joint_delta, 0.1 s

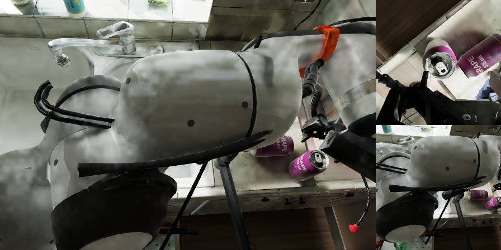R joints -35 22 -42 -86 17 103 -44, 238 -615 176, 0 -1 -100, 57 82 -1, 87. Camera 29 -212 740, 42 -11 -90, -1 -99 11

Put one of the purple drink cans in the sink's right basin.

R461538503551523470494500
